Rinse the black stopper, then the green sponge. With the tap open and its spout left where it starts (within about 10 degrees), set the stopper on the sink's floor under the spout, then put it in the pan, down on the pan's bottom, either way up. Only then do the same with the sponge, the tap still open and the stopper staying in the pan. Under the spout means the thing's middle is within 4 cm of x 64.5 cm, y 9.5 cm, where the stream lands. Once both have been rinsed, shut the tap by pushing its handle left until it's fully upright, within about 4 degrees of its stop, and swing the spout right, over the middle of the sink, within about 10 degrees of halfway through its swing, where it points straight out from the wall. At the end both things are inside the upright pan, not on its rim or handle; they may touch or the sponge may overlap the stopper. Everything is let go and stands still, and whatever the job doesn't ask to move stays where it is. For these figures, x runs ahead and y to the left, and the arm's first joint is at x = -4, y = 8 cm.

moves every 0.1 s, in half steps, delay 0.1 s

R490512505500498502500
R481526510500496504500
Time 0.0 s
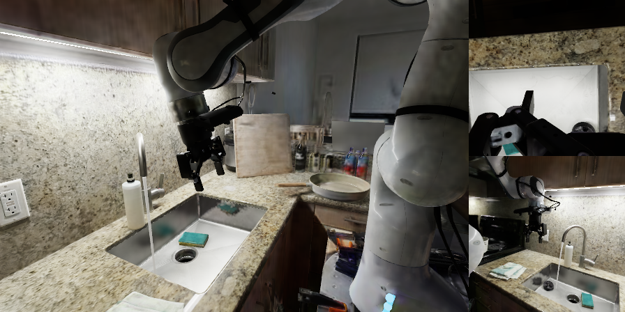C514 R485553387525597502449515415087e575444352

R466548517499492508500
R456566524499490510500
R451576530501488510500
R451580536501486510500
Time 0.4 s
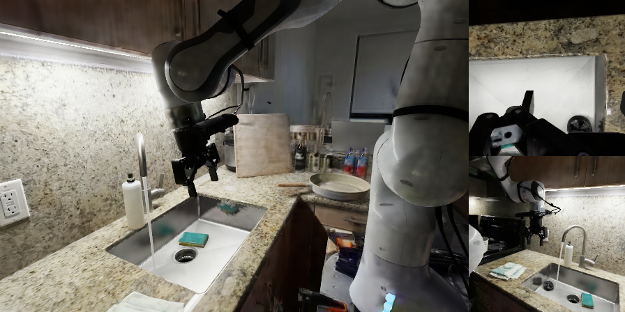C514 R478560389520598503451512414087e570445355

R451580538501486510460
R449578538501486510460
R449576540501484510460
R447576540501484510460
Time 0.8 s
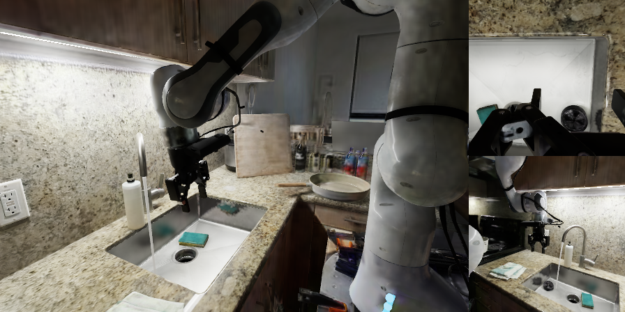C514 R471572393514599504455510411063e561447359

R445574540501484512461
R443574539501486512471
R440574541501486510482
R440574541501484510492
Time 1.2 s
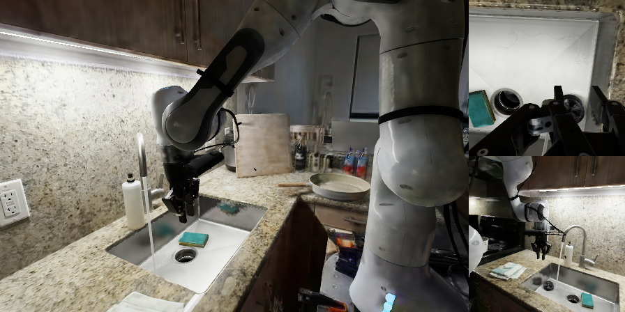C514 R463583397507600504460507409024e552451364

R438576541501484510500
R438576541501484512500
R438578541503484512500
R438578541503484510500
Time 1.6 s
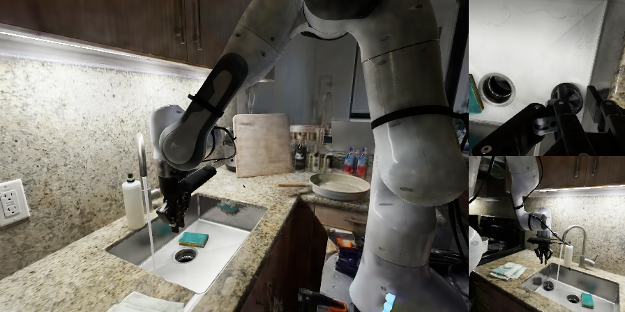C514 R456593401501600504464505407024e544455369

R439578539503486510500
R437578539501486510500
R437578539501484512500
R436578541501484512500
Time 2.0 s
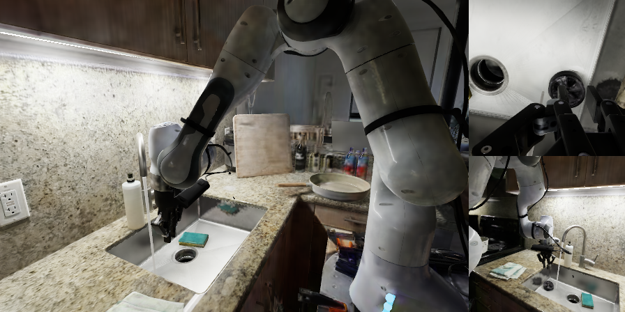C514 R447605405494600505470503405024e534463375

R438580541503484512500
R437580539503484512500
R437580537501484512500
R435580537501484512500
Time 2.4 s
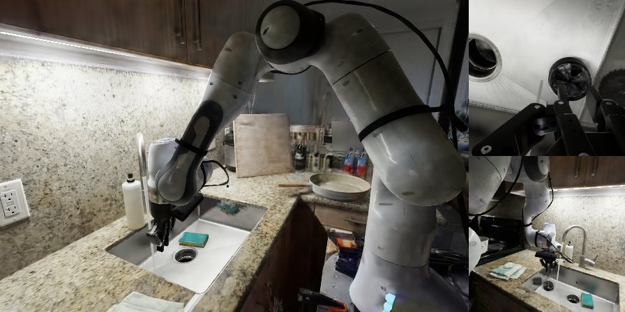C514 R440615409489599505475502403024e527471380

R435580537501486512500
R437574533501486512500
R448558526501488510500
R454550522501488510500
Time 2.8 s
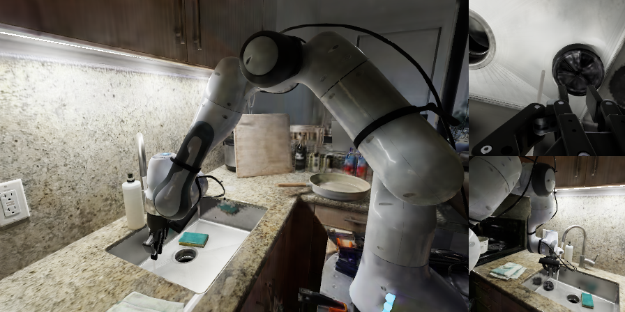C514 R433626414483599504480501402024e521482386

R460540521501490508500
R464534517501490508500
R471530516501492506500
R475526514500492506500
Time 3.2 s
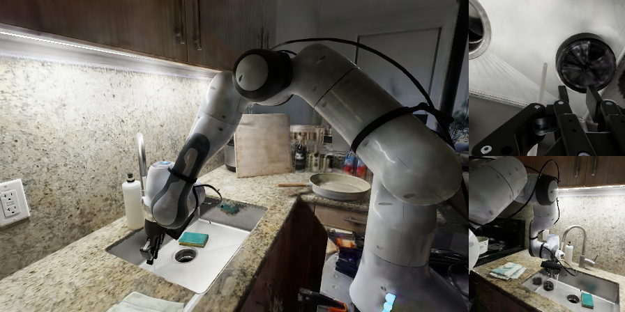C514 R428632416480598504483500401024e518489389

R479520510500492504500
R481516510500492504500
R481516510502494504500
R483516509502494504500
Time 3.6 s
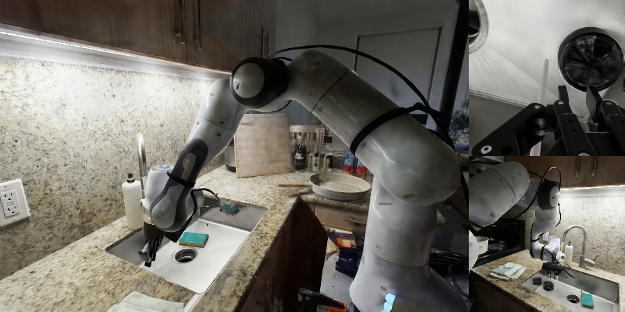C514 R426635417478598503485500401024e517492390

R483518509502494504500
R487514507502494504500
R490510505500494502500
R494506505
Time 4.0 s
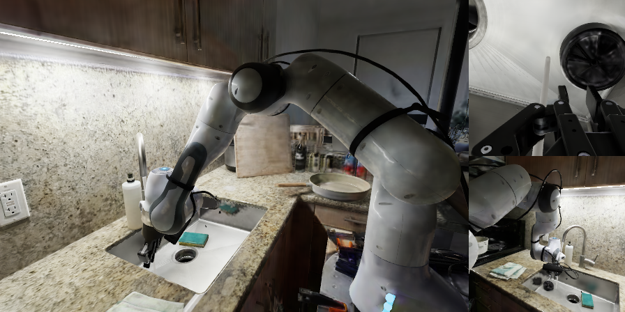C514 R424637418477597503485500401024e516494391

R494502503
R496502504
R498502504
hold
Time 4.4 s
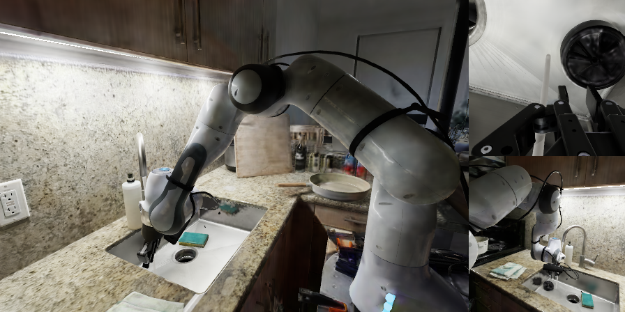C514 R424637418477597503486500401024e516495392

hold
hold
hold
hold
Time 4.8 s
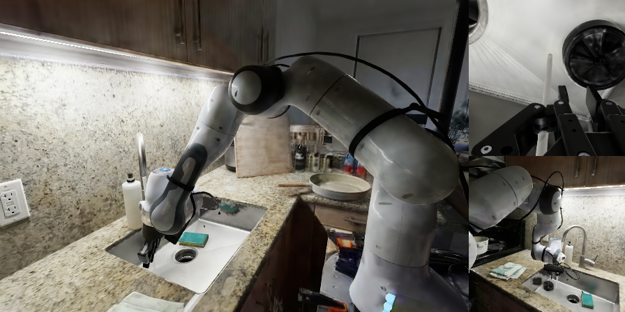C514 R423637419476597503487500401024e517496393

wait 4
R504514498
R506528499
R506546500
R504556502
R501556506
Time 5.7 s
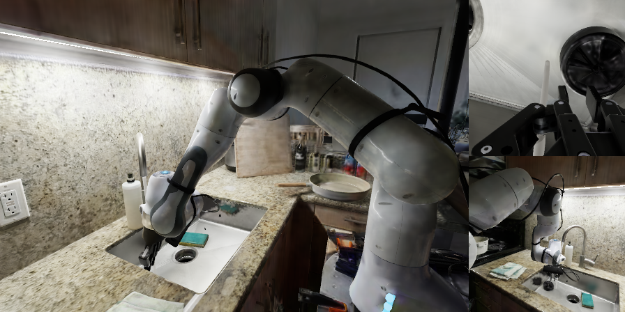C514 R425641418478597502488499401024e516498393

R497546508
R493536509504500504500
R491528509505500506500
R491524507505500506500
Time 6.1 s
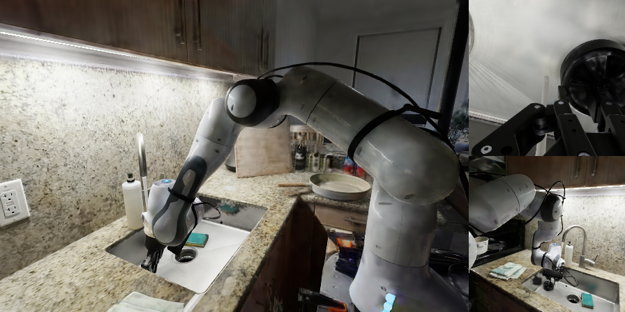C514 R426648418478598501487498401024e515503394

R491522507506500504500
R494518505
R494522503
R494528503
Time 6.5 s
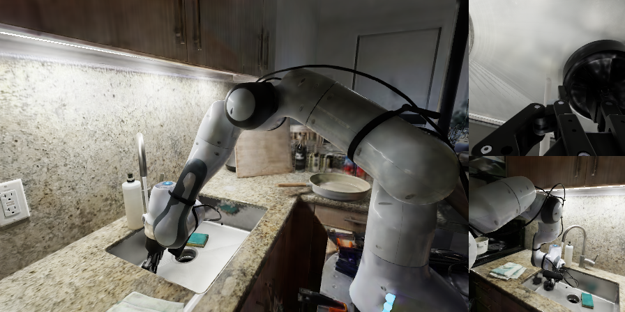C514 R426649418478597501487499401024e514504394

R494530503
R494528503
R494528501
R494528501
R494528501
R494528501504500504475
R494528501504500504475
R492528499504500504479
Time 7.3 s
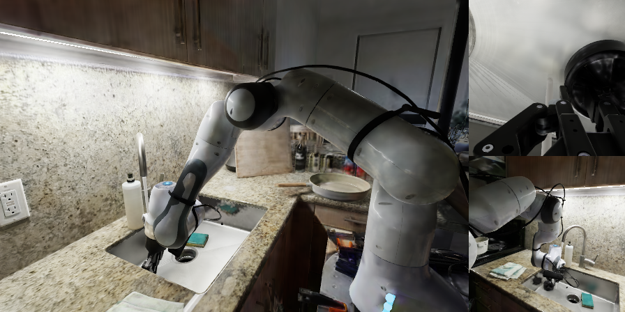C514 R426649420478597502487499401011e514504394

R491530491502500504489
R493530485
R493530487
R493530487
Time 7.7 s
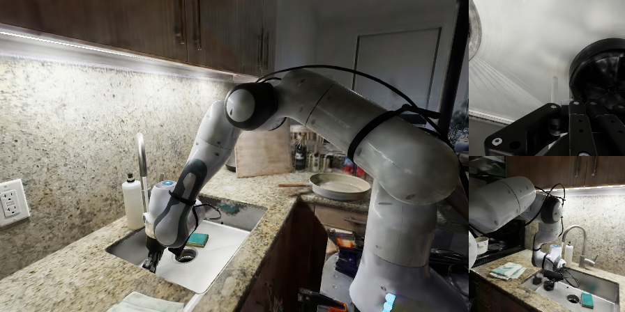C514 R426649420478597503487500401000e514504394

R493530487
R493530487
R493530487
R493530487
R493530487
R493530487
R493530487
R493530487
R493530487
R493530487
R493530487
R493530487
R493530487
R493530487
R493530487
R493530487
R493530487
R493530487
R493530487502500502524
R493530487502500502524
R495530488502500502521
R494532479500498502511
